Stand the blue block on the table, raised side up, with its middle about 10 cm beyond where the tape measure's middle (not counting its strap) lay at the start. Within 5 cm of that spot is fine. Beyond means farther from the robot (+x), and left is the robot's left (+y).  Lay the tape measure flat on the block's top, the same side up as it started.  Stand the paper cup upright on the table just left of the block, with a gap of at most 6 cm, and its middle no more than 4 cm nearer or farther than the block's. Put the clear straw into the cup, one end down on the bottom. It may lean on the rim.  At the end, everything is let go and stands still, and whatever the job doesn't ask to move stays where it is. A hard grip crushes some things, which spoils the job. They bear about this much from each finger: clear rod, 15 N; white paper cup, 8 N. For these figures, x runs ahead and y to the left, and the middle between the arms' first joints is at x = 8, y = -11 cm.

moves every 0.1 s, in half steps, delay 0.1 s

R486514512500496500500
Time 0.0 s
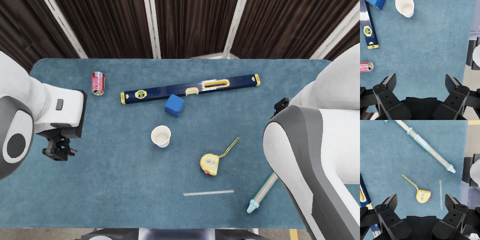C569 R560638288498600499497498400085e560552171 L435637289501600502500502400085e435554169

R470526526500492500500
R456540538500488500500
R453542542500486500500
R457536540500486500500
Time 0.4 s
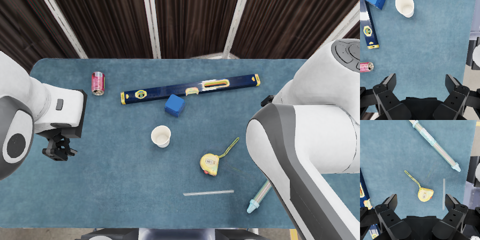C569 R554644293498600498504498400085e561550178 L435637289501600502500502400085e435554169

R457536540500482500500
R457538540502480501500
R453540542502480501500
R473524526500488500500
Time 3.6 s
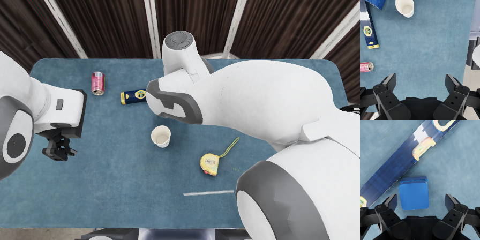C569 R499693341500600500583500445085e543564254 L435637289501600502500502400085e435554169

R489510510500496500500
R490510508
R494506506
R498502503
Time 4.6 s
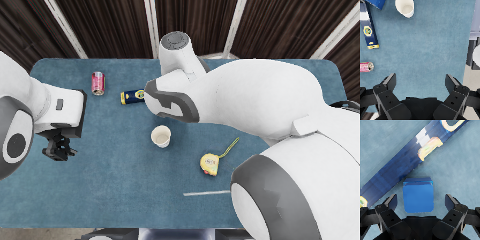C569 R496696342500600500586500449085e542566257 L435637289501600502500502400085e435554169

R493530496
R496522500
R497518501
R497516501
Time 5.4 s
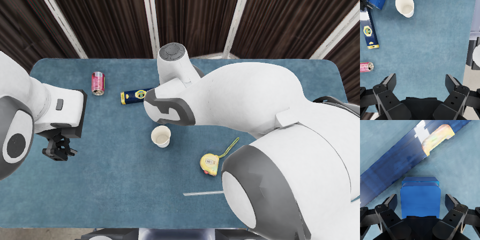C569 R495705341500600499588500452085e540570260 L435637289501600502500502400085e435554169

R501508503501498498460
R501504503501498498460
R499500502500500500464
R501500503500502500473
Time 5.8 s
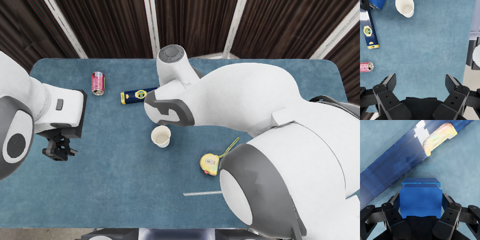C569 R495706341501600500588499453067e540571261 L435637289501600502500502400085e435554169

R501502503500500500483
R498502499500500500486
R498502499500500500486
R498502499500500500486
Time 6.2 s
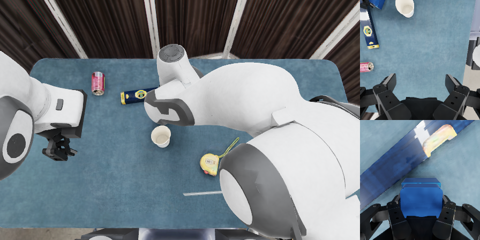C569 R495706341501600500588499452059e540570260 L435637289501600502500502400085e435554169

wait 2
R513484487
R525468475
R544460459500494500490
R550464453502490501490
R552478450501488503490
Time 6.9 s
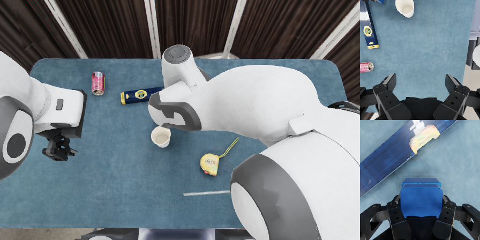C569 R501701336502600500589498455059e543565256 L435637289501600502500502400085e435554169

R549486450501486503490
R551488451501484503490
R552490450502484501490
R531494468502492501490
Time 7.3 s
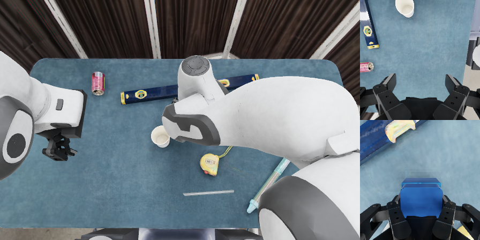C569 R511699326501600500594499465059e548559248 L435637289501600502500502400085e435554169

R530496469500492500490
R535502462499486502490
R544502459499488502490
R537502466503490502490
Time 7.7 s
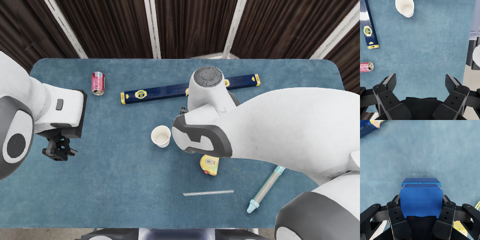C569 R519700318500600499596499473059e550555244 L435637289501600502500502400085e435554169

R525504475502490501490
R523508474502490501490
R518502485500494500490
R511504490
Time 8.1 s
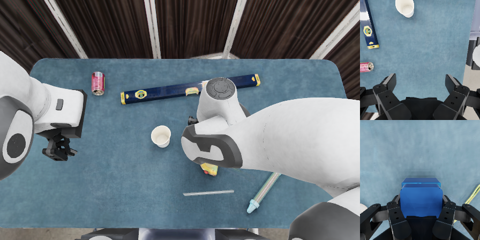C569 R524702312500600499598500479059e552554241 L435637289501600502500502400085e435554169

R507506492500498500490
R512510491
R513510494
R509506496503498499490
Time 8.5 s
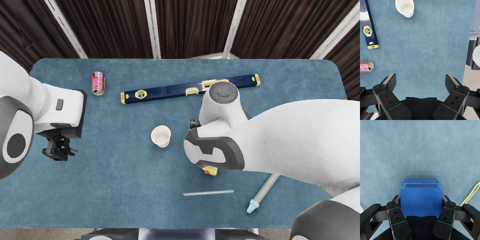C569 R526703310500600499598500480059e553554241 L435637289501600502500502400085e435554169

R507506497
R505510496
R505510499
R502504501
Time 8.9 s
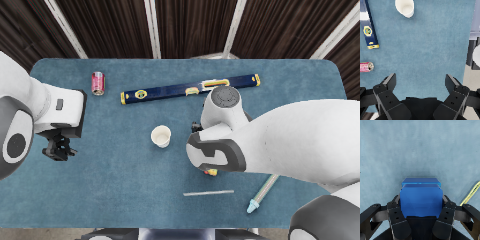C569 R527706309500600500598500481059e553554242 L435637289501600502500502400085e435554169

hold
hold
hold
R502498501500500500525
R502498501500500500525
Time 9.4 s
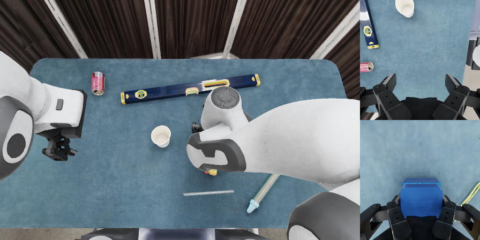C569 R527706309500600500598500481060e553555243 L435637289501600502500502400085e435554169

R502494501500500500525
R500490500500498500516
R500470493500498500507
R499452486
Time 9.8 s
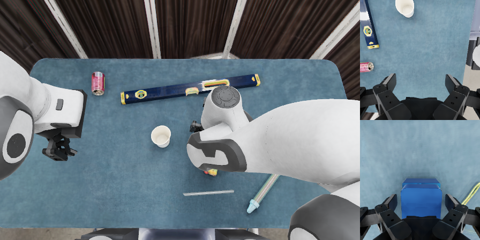C569 R527704310500600500598500481085e553554240 L435637289501600502500502400085e435554169

R502434459
R502430438
R501460426
R500488434
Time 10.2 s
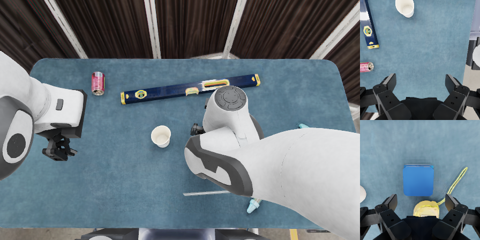C569 R528692301500600501598500482085e553548226 L435637289501600502500502400085e435554169

R499510448
R499504471
R500502477
R497508477
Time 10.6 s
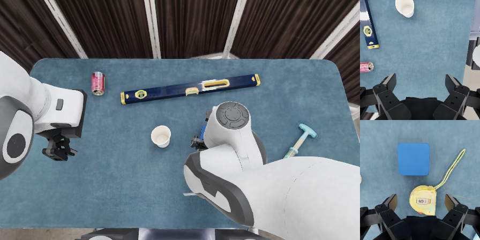C569 R528692292500600500598500482085e553546218 L435637289501600502500502400085e435554169

R499512474
R500508481
R499506486
R499504490
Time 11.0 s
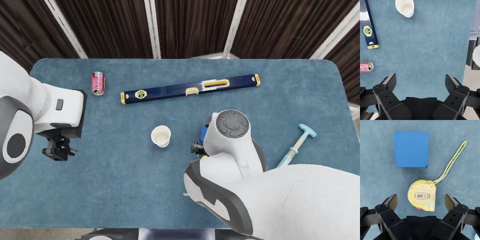C569 R528694288500600500598500482085e553546217 L435637289501600502500502400085e435554169

R499504490
R500506488
R499508486
R497506489
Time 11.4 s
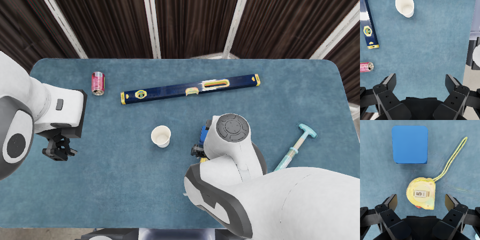C569 R528696286500600500598500482085e553546216 L435637289501600502500502400085e435554169

R498502496
hold
hold
hold
R499518497498502499500
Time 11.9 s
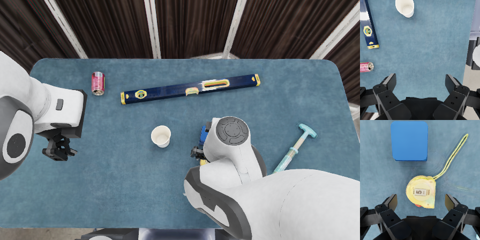C569 R528696285500600500598500482085e553546217 L435637289501600502500502400085e435554169

R499532497
R498536499500502500500
R499526502
R500516500
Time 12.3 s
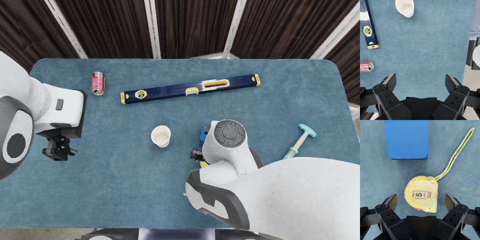C569 R527702285500600500598500480085e552547224 L435637289501600502500502400085e435554169

R500516500
R502518501
R502514501
R502512501
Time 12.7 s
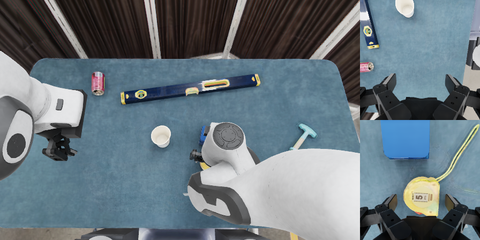C569 R527705284500600500598500480085e552549228 L435637289501600502500502400085e435554169

R501512503
R501510503
R499506502500500500460
R500502500500500500460
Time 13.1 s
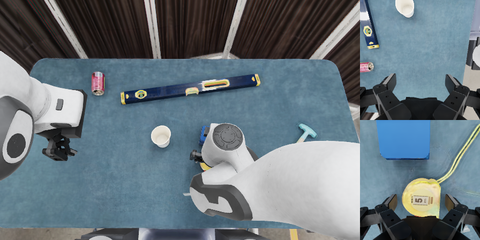C569 R527707285500600500598500480083e552550231 L435637289501600502500502400085e435554169

R500502500500500500464
R500502500500500500473
R500502500500500500483
R500502500500500500483
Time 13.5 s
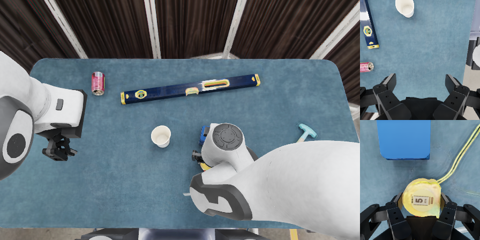C569 R527707285500600500598500480062e552549230 L435637289501600502500502400085e435554169

R500478500500500500483
R500456500
R500420512
R501404522
R500416547
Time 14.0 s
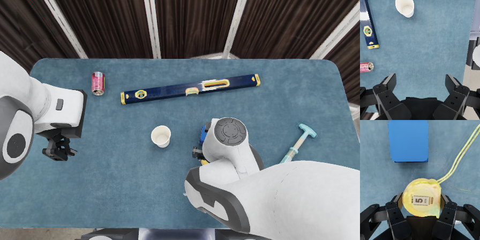C569 R527696287500600500598500480062e552547220 L435637289501600502500502400085e435554169

R498434564
R499468574
R501488568
R499500544
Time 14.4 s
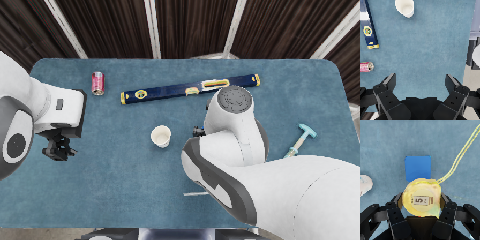C569 R527685300500600500598500480062e553546215 L435637289501600502500502400085e435554169

R499510532
R499514528
R501520529
R501512522
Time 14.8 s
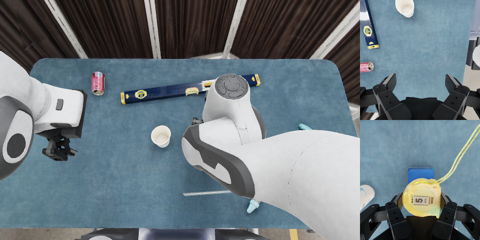C569 R527686306500600500598500480062e553547222 L435637289501600502500502400085e435554169

R501508510
R500510504
R499516506
R499514509
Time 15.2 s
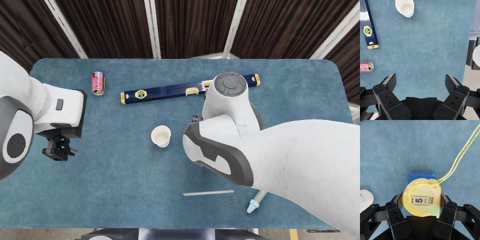C569 R527690309500600499598500480062e554548228 L435637289501600502500502400085e435554169

R500506507
R502508504
R501512503
R501512503
